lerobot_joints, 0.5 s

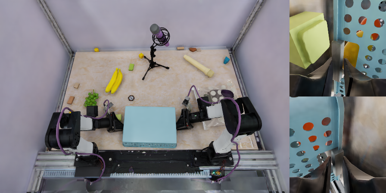R joints 7 96 26 -7 -60 12, 167 -131 17, 0 88 -47, 3 -47 -88, 18. L joints 2 86 13 9 62 -20, 168 157 18, 22 -87 -43, -2 -45 89, 18. Camera -159 13 964, 48 3 -87, 0 -100 -3
{"right_j1.pos": 6.6, "right_j2.pos": 95.8, "right_j3.pos": 25.5, "right_j4.pos": -6.6, "right_j5.pos": -60.5, "right_j6.pos": 12.2, "right_grip.pos": 20, "left_j1.pos": 1.7, "left_j2.pos": 86.0, "left_j3.pos": 12.9, "left_j4.pos": 8.9, "left_j5.pos": 62.1, "left_j6.pos": -20.0, "left_grip.pos": 21}

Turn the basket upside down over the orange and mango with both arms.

{"right_j1.pos": 4.6, "right_j2.pos": 93.8, "right_j3.pos": 26.8, "right_j4.pos": -11.8, "right_j5.pos": -61.5, "right_j6.pos": 9.3, "right_grip.pos": 38, "left_j1.pos": 4.0, "left_j2.pos": 83.5, "left_j3.pos": 14.8, "left_j4.pos": -1.5, "left_j5.pos": 63.9, "left_j6.pos": -14.6, "left_grip.pos": 38}
